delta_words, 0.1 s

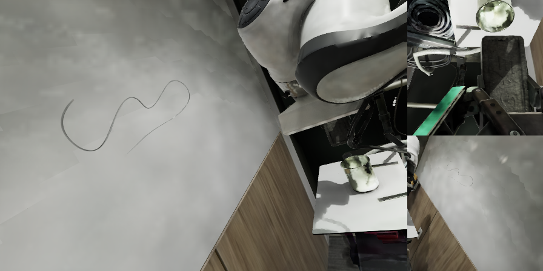R 242 194 518, 37 78 51, -85 7 52, 50. Camera 434, -9 18 98, 90 44 0

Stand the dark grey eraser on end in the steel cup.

R right 4 down 19 away 2 tipnear 1 cw 1 tipleft 2 close 41
